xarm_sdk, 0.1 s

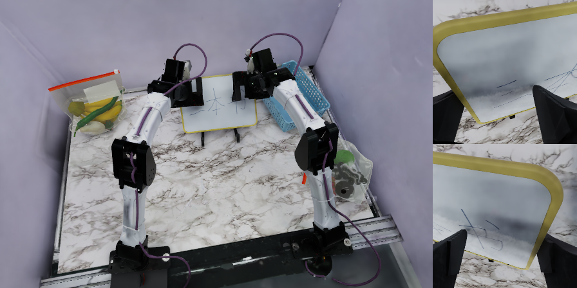R 546 -101 142, 55 33 -77, 21 -94 -25, 87. L 537 106 138, 56 -30 -77, -17 -95 25, 87. Camera -105 48 971, 48 -3 -88, -8 -100 -1
right.set_servo_cartesian([546.1, -101.1, 142.4, -161.8, -35.8, 1.9])
right.set_gripper_position(826)
left.set_servo_cartesian([536.6, 105.8, 137.6, 162.2, -36.0, 0.7])
left.set_gripper_position(827)

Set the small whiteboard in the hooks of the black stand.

right.set_servo_cartesian([544.3, -79.4, 162.9, -157.9, -38.4, 2.2])
right.set_gripper_position(808)
left.set_servo_cartesian([537.9, 85.2, 160.0, 157.8, -39.1, 0.4])
left.set_gripper_position(812)
